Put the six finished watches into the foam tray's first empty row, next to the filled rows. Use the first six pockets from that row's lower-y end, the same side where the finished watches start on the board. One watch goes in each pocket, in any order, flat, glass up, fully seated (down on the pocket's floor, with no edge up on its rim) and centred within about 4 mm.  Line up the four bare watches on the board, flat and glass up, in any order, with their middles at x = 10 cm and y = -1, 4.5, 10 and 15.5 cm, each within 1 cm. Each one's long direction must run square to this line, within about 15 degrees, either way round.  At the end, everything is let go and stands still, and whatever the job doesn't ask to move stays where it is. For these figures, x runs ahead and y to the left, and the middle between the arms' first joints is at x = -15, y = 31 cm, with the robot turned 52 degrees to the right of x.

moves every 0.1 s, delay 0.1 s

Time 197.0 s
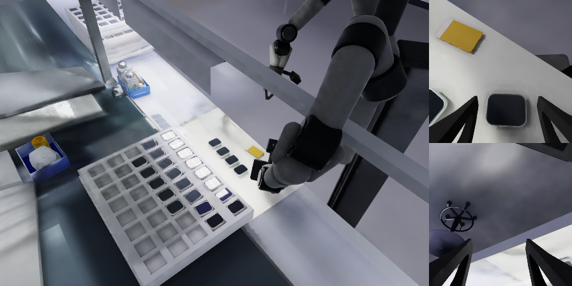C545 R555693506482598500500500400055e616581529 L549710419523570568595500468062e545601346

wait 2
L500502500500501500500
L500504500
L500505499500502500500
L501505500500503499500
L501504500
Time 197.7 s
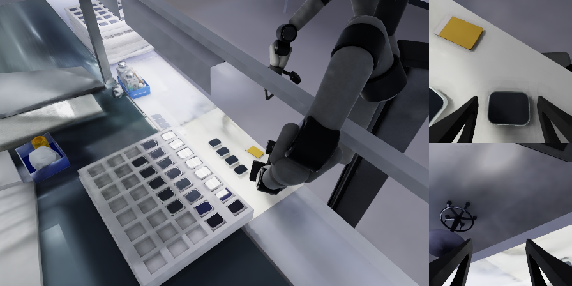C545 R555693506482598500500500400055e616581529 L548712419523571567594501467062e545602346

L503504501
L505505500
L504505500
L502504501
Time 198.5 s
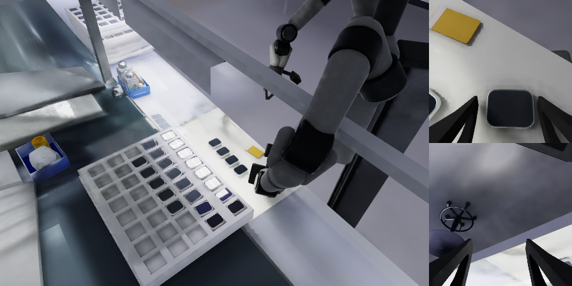C545 R555693506482598500500500400055e616581529 L548716419524571567594500466062e544605347

hold
L502499500
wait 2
L501500500500501500480
L501500500500501500480
L501500500500501500489
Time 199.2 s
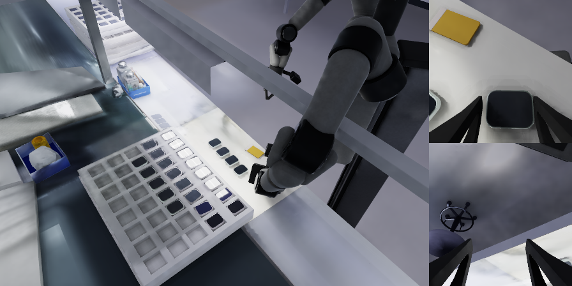C545 R555693506482598500500500400055e616581529 L548716419524570567594500466050e544605347

L501500500500500500495
L501500500500500500495
L500500500500500500495
L500500500500500500505
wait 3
L500496500
L500492500
L500485500
L499481499
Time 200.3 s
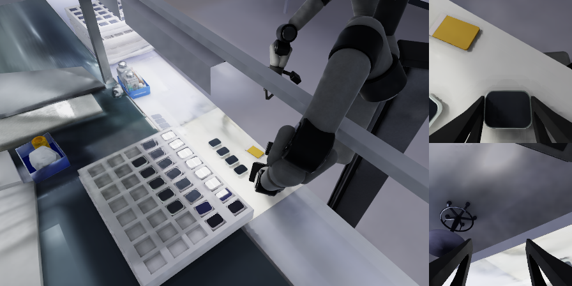C545 R555693506482598500500500400055e616581529 L549713420525570567593501465048e544603347

L498480497
L497480498
L498489498
L498497498
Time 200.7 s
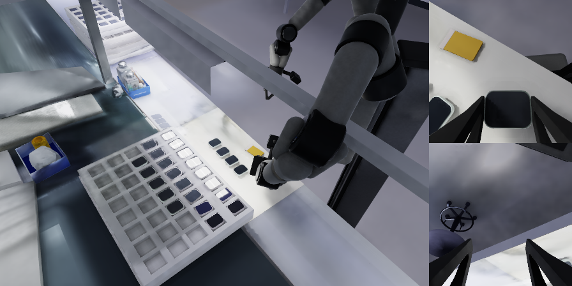C545 R555693506482598500500500400055e616581529 L549706420525570567593501464048e546598345

L499500498
L500500498
L500501498
hold
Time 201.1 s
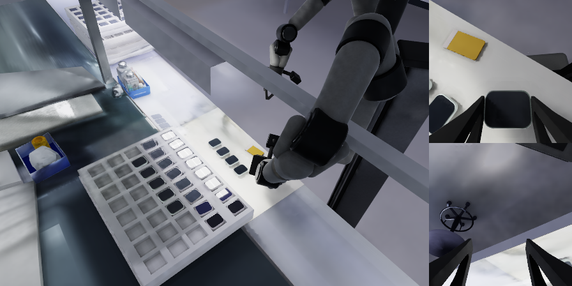C545 R555693506482598500500500400055e616581529 L548706420525570567593501464048e546596345

hold
hold
L485495500501500504500e500496501
L446481503504502515500e497487504
L397454506509505529500e496475508
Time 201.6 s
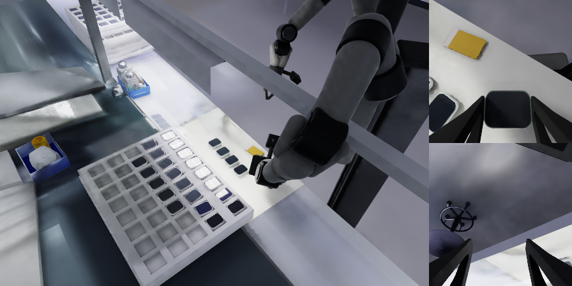C545 R555693506482598500500500400055e616581529 L545704419523570567593503465048e546595345

L357419509512508541500e495463512
L408439509508505528500e497475509
L415418510509507530500e500472510
L413382510510514537500e503464512
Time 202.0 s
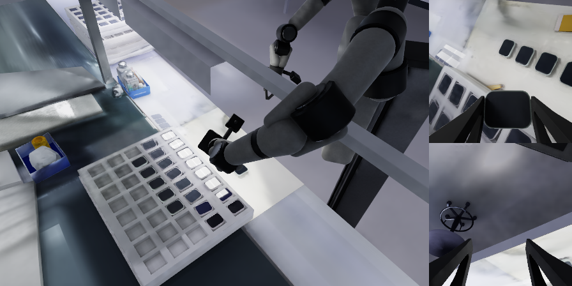C545 R555693506482598500500500400055e616581529 L502679422499566576580546461048e546583348

L424401507508508530500e503470509
L443387511508508529500e507468510
L469391507505513527500e509470511
L465374504505510531500e512467511
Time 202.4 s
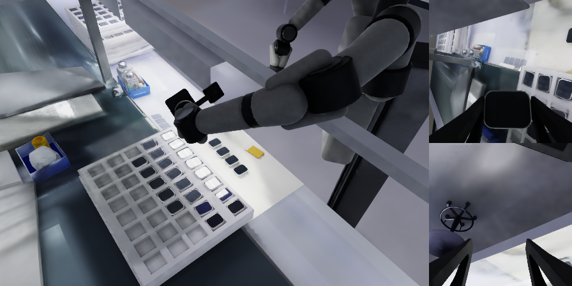C545 R555693506482598500500500400055e616581529 L477638424486554583548577458048e547572352

L481404507505507523500e511476507
L498469503501504508500e503492504
L502504501
L500503501
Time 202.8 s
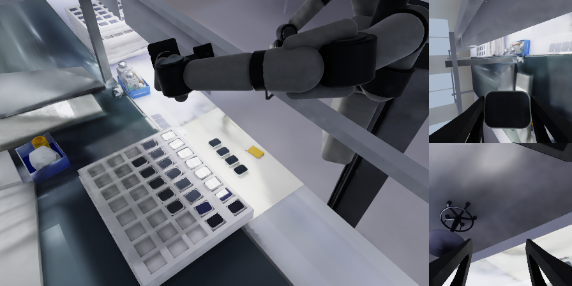C545 R555693506482598500500500400055e616581529 L469607426480545587524588460048e551564354

L500498502
L500498502
L500498502
hold
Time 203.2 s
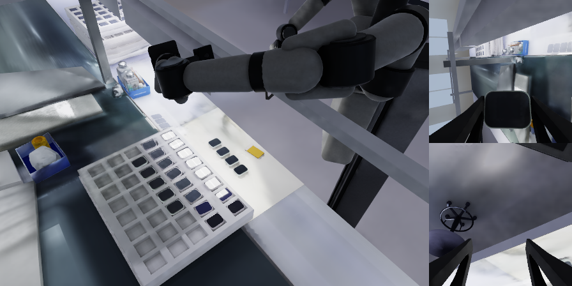C545 R555693506482598500500500400055e616581529 L469607426480545587524588460048e551564354

hold
hold
L498499503e498500502
L493496512501500502500e494501505
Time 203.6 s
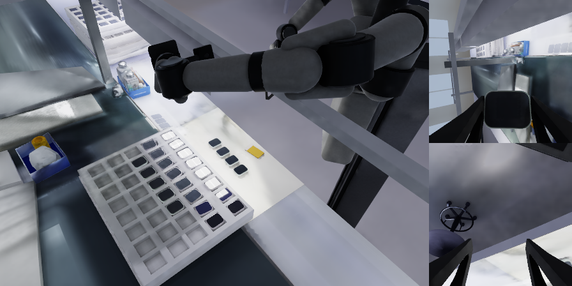C545 R555693506482598500500500400055e616581529 L469607426480545587524589460048e550564354

L488493525502499503500e489502511
L482489539504499504500e484503517
L478485552506499505500e479505523
L477481563509498506500e476507529
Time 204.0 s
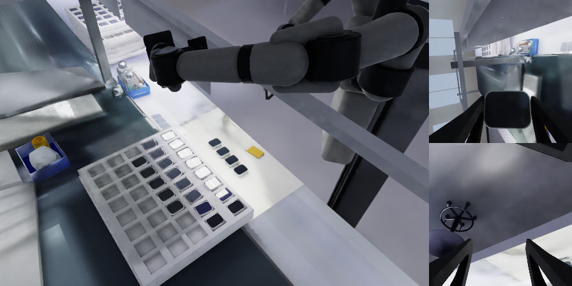C545 R555693506482598500500500400055e616581529 L464604437477541588519591463048e546565360

L479479574510498505500e476509534
L482476582512497505500e475511540
L487472588515496504500e477512544
L494471591517496502500e479515549
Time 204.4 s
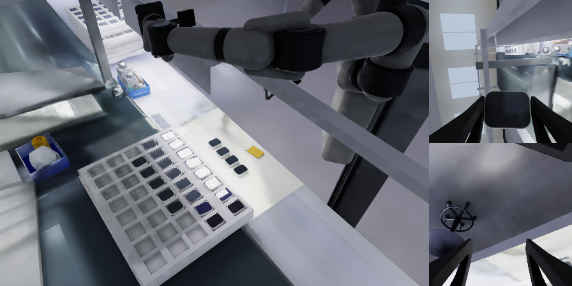C545 R555693506482598500500500400055e616581529 L454593466470524592512597478048e536569374

L499469591518496499500e482516553
L504469589519495497500e487517555
L510470585520493494500e492518557
L515475580520493491500e498518557
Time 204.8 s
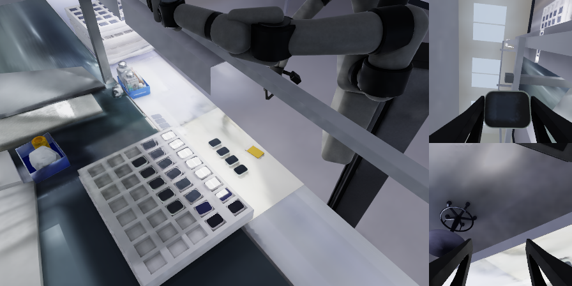C545 R555693506482598500500500400055e616581529 L453579501461500592512599505048e530575395

L519479574520493488500e503517557
L521485565518491486500e509515555
L525493559515491483500e513513551
L529498553513492481500e517511548
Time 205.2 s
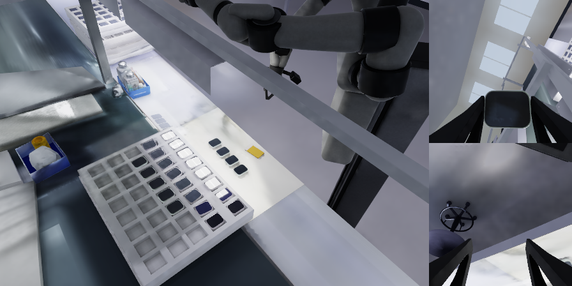C545 R555693506482598500500500400055e616581529 L459570529448483584525591534048e532581417

L531505546511493480500e520509544
L532511540509494479500e522507539
L532515535506494480500e523505535
L533517530504495481500e523503530
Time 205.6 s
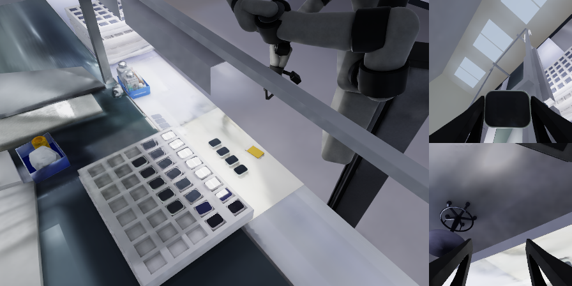C545 R555693506482598500500500400055e616581529 L469570544436486576541577549048e538584433

L535518527502497482500e521502525
L531517521500498484500e518501520
L526515516499498487500e515500515
L520513511499498491500e512500511
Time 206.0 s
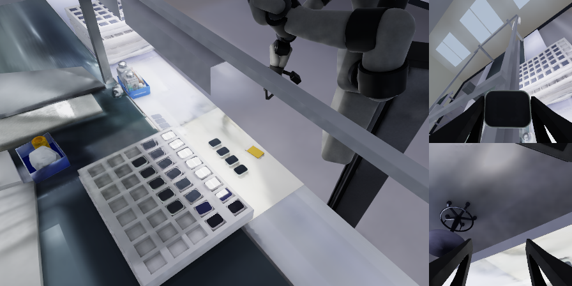C545 R555693506482598500500500400055e616581529 L483577555430502571556562554048e547584444

L512508506500499495500e507500506
L504504502e502500501
L499503499
L498503498
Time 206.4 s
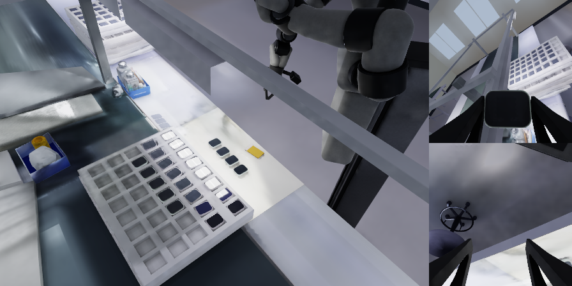C545 R555693506482598500500500400055e616581529 L487579558429505570559559555048e550584446

L499502499
L499502499
L499501499
hold
hold
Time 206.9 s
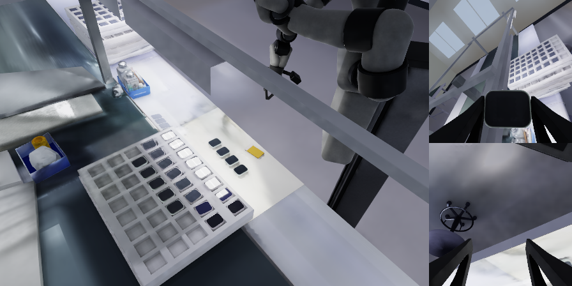C545 R555693506482598500500500400055e616581529 L487580557429506570559559555048e550585446

hold
L498505499e498502499
L492517498500500499500e495509498
L483533495500499498500e491519497
L476551493500499497500e488529496
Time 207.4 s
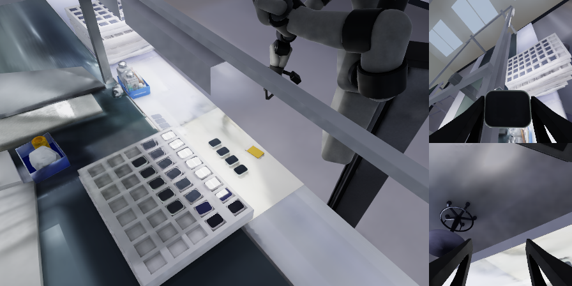C545 R555693506482598500500500400055e616581529 L485584557429507570560558555048e549587446

L479566493500500496500e489536495
L483578492499500495500e490541494
L490583493499501494500e494545494
L498586493499502494500e498546494
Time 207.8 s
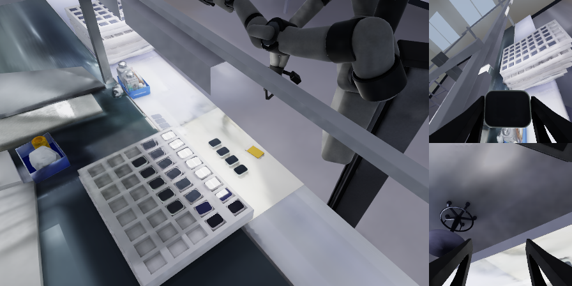C545 R555693506482598500500500400055e616581529 L478609554428511569562555556048e545601444

L508584495499503494500e502544494
L513575497500503495500e506540495
L516564497500503496500e507534496
L517550499500503496500e507526497
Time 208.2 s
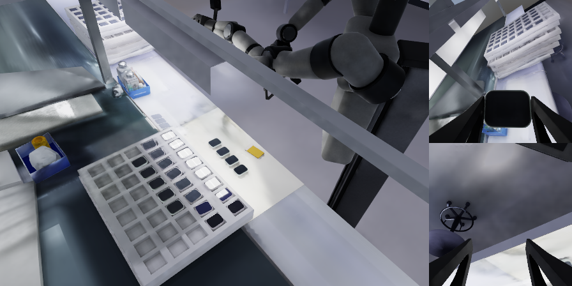C545 R555693506482598500500500400055e616581529 L480641551431516571567551554048e546618442

L512525501e505514498
L506508502e502505500
L503499503
L502498503
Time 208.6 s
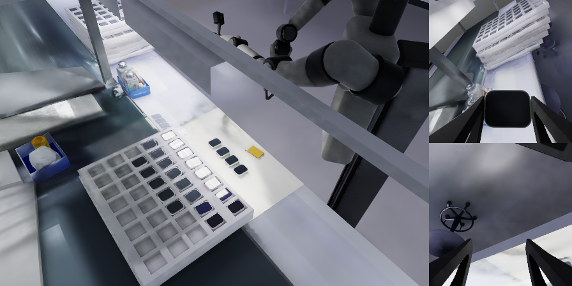C545 R555693506482598500500500400055e616581529 L484652551433518572570549553048e548624441

L502498502
L501498502
hold
L501498501
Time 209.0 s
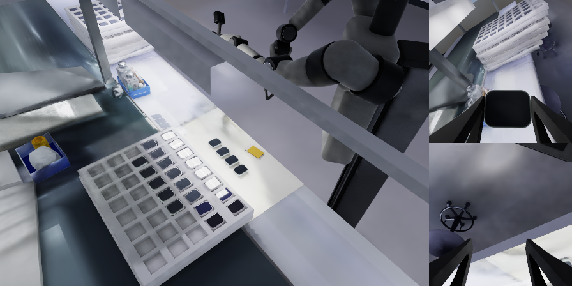C545 R555693506482598500500500400055e616581529 L484651551433518572570549553048e548624441

hold
hold
hold
L498501500500500498500e500499500
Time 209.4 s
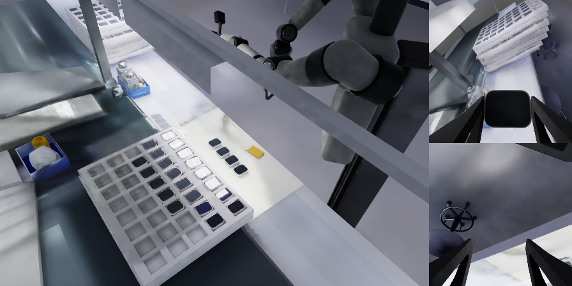C545 R555693506482598500500500400055e616581529 L484651551433517572569549552048e548624441

L495503499502500496500e499499500
L492506497504501494500e498500499
L490508497506502491500e497500498
L485512495508501488500e496500498
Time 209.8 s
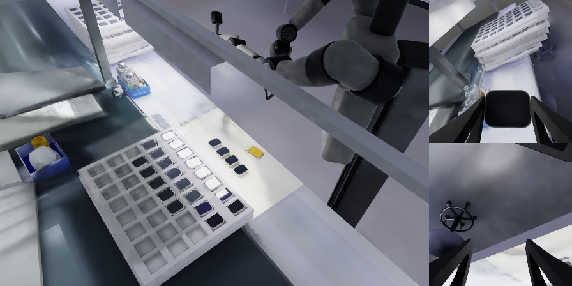C545 R555693506482598500500500400055e616581529 L482651551434518573572542555048e547624441

L481516491509501487500e496501498
L482516490512501486500e495502497
L481513489515501486500e495502496
L480515485516500485500e494502496
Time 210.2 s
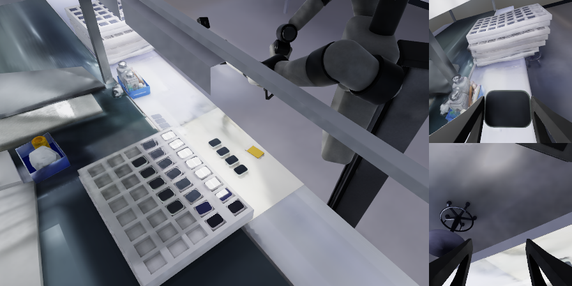C545 R555693506482598500500500400055e616581529 L472656546438517576578518560048e545624440

L483513484518500486500e495503495
L482510480520499487500e495503495
L481511475521497488500e495504494
L482513471520496490500e496505494
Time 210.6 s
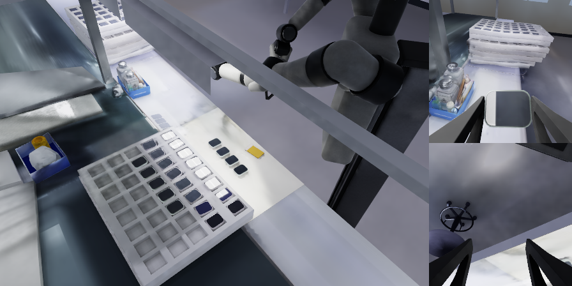C545 R555693506482598500500500400055e616581529 L464660539438508578577485562048e543625438

L483510469520494492500e497505494
L485509467520493493500e497505494
L488509465519492495500e498506494
L491509465518492497500e499505494
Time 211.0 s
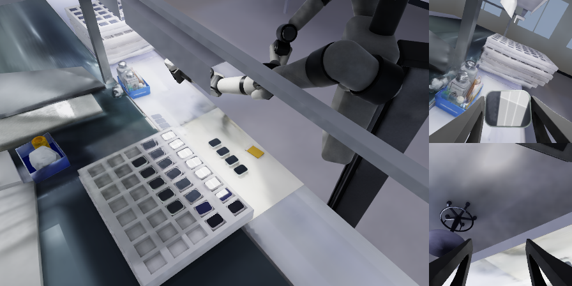C545 R555693506482598500500500400055e616581529 L456663524430492571567459561048e541627435

L493509463516490497500e500505495
L497509466513490498500e500504495
L500507471511491499500e501504496
L498503470510491501500e502504497
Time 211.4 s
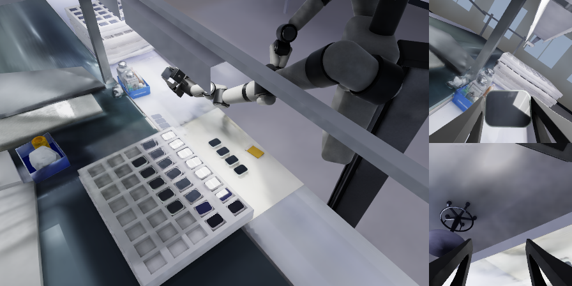C545 R555693506482598500500500400055e616581529 L453668509420482557556443560048e541630433

L502504476508492501500e502504498
L504502485506495501500e502503499
L504501491504496500500e501501499
L503500495502498500500e501500500
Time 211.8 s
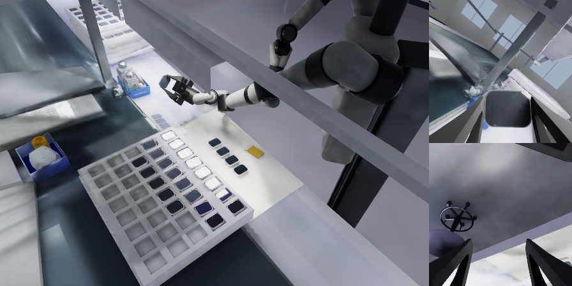C545 R555693506482598500500500400055e616581529 L452670498414476545549437561048e541631431

L501498498e500500500
L501496503
L502494506
L502496504
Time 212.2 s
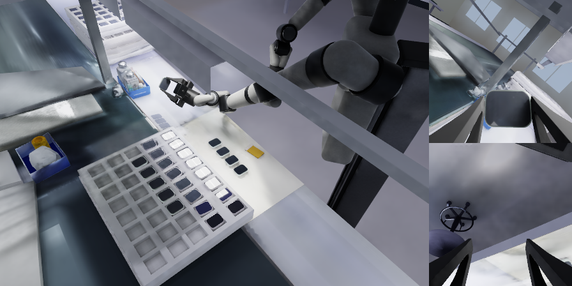C545 R555693506482598500500500400055e616581529 L453671496413477543547436561048e542631431

L501497503
L501497502
L501498501
hold
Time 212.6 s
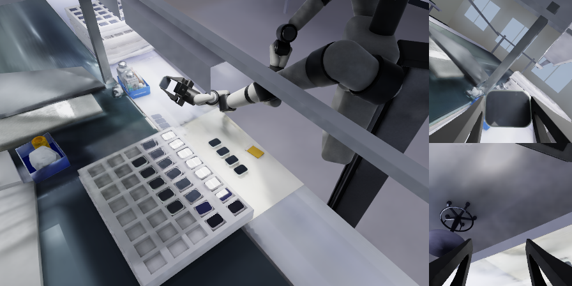C545 R555693506482598500500500400055e616581529 L453670497413476543548436560048e542631431

hold
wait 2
L499499501500501501500e502502502
L495497502497504504500e502502502
L489495501493507507500e501502500
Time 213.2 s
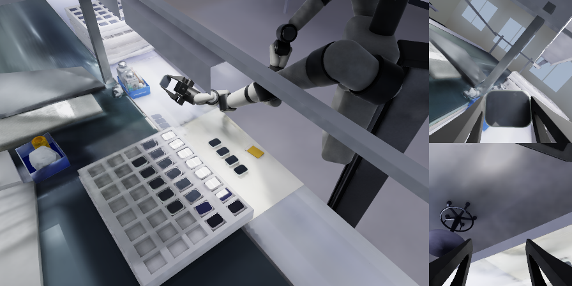C545 R555693506482598500500500400055e616581529 L453669497415474545550438560048e542631431

L486495503489511509500e500502499
L483498500484513510500e500503498
L481503495480514510500e500503497
L480512487476515509500e499504496
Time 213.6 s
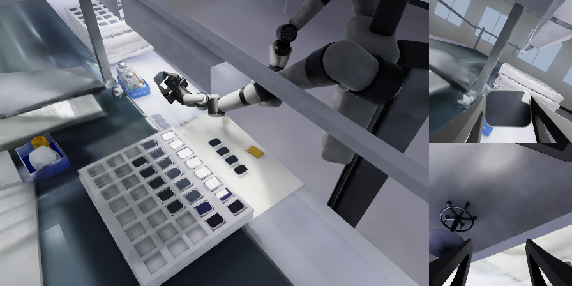C545 R555693506482598500500500400055e616581529 L447666500428473564568457559048e542631431

L479519478472515507500e499504495
L479529466469513503500e499504496
L478534452467510499500e499503496
L478535438467506496500e499503496
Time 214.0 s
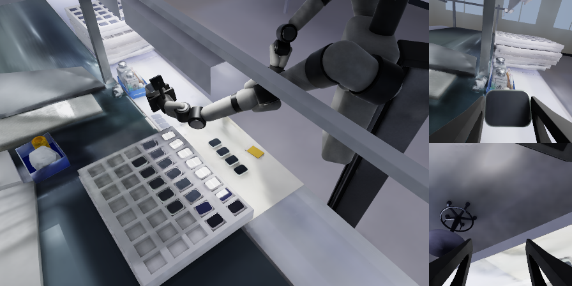C545 R555693506482598500500500400055e616581529 L441672494445493583583484553048e541632430

L479534425468502492500e499504496
L483529417470498490500e499504496
L487522412472495489500e499504496
L493515415477493489500e499503496
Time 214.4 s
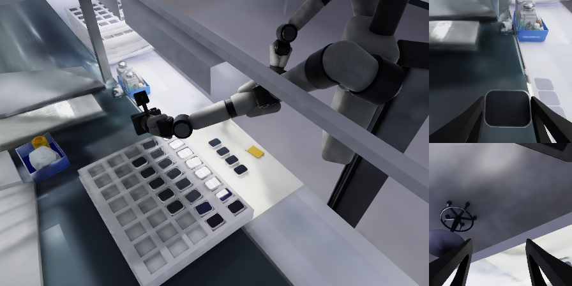C545 R555693506482598500500500400055e616581529 L432687461452542577585501552048e541634428

L497508420481491490500e500503497
L500503432485491491500e500502498
L502500449489492494500e500502499
L502499469494495496500e501502500
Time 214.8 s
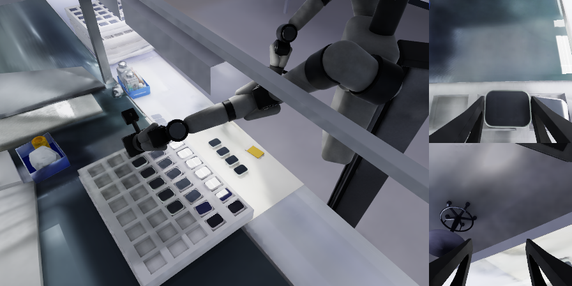C545 R555693506482598500500500400055e616581529 L431690434453565559581504559048e541634427

L501499487498497498500e500501500
L500501497
hold
L499500498
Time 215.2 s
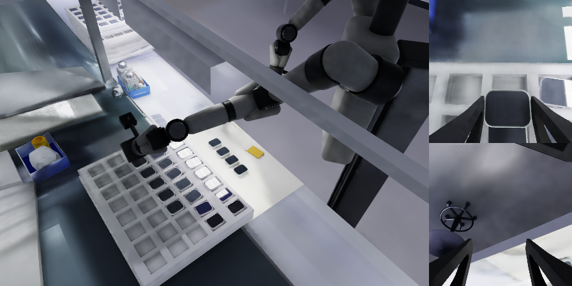C545 R555693506482598500500500400055e616581529 L432690427453570554578505562048e541635427

L500500498
L500500498
hold
L497504502e499500498
L491511510500498501500e495498494
L489517516500497501500e492496491
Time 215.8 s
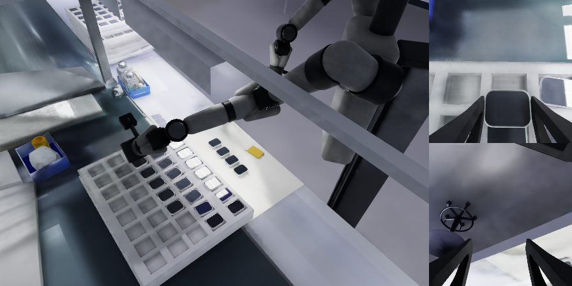C545 R555693506482598500500500400055e616581529 L431692428453571553578505562048e540635426

L491511514501497501500e493495493
L494502504e496497496
L498501499
L499501498
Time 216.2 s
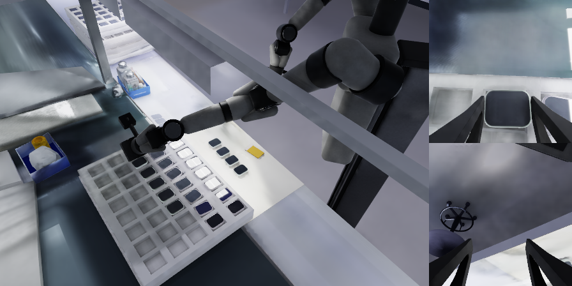C545 R555693506482598500500500400055e616581529 L429696433452570553577505564048e538633424

L499501498
hold
hold
hold
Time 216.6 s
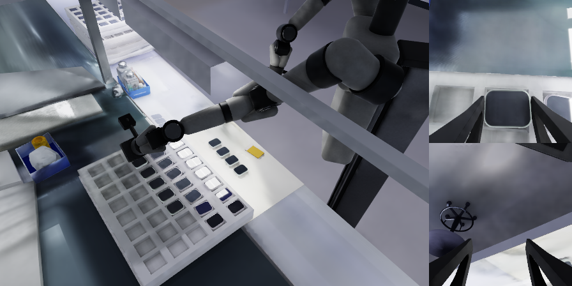C545 R555693506482598500500500400055e616581529 L429696432451570552576505564048e538633424

hold
L500500500500500500514
L500500500500500500508
hold
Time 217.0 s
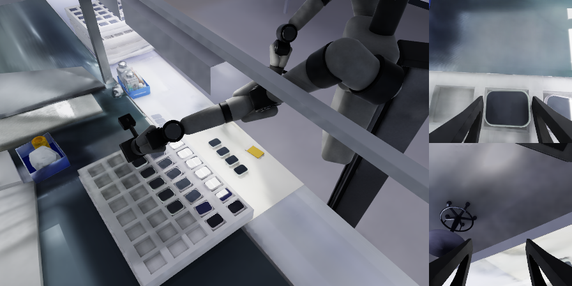C545 R555693506482598500500500400055e616581529 L429696432451570552576505565054e538634424

hold
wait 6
L500498498e501501501
L502492494499500499500e505506504
L505483490e509510507
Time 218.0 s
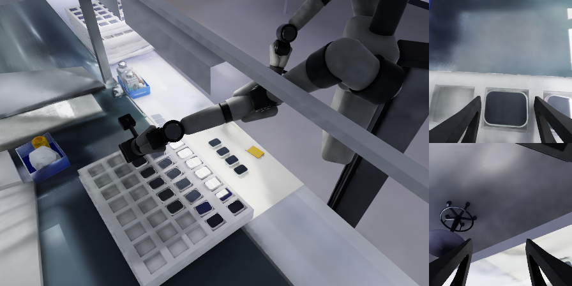C545 R555693506482598500500500400055e616581529 L429696431451570551576505565056e539634424

L508478491e512512509
L511481497e512511510
L510488501502501499500e509508508
L507496501e505503504
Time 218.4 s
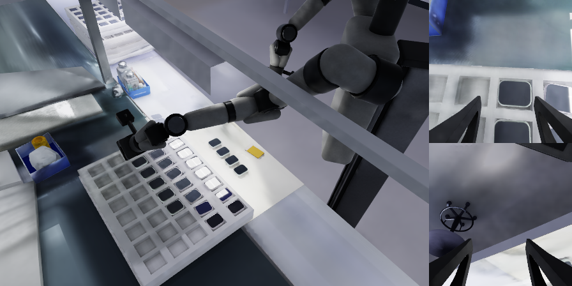C545 R555693506482598500500500400055e616581529 L430687426450570551575506566056e542638426

L504501502
L502500504
L502499504
L502498503
L502499503
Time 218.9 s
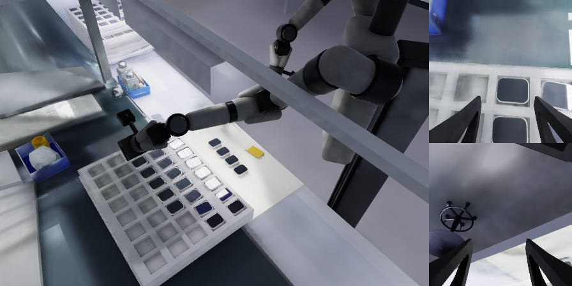C545 R555693506482598500500500400055e616581529 L431687426450570551575506566056e543639427

L501499501
hold
hold
hold
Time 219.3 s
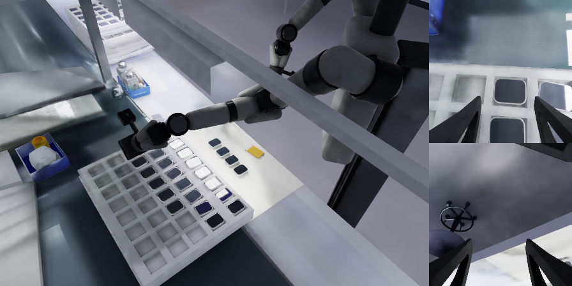C545 R555693506482598500500500400055e616581529 L431687427451570552576505565056e543639427

hold
hold
hold
hold
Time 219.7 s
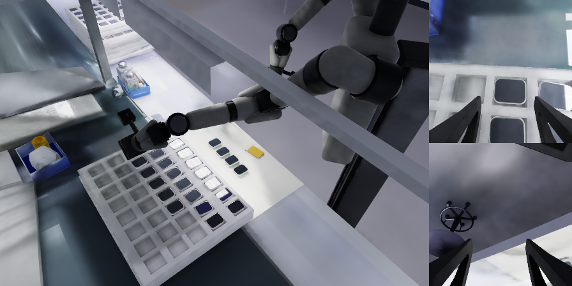C545 R555693506482598500500500400055e616581529 L431687427451570552576505565056e543639427

hold
hold
hold
hold
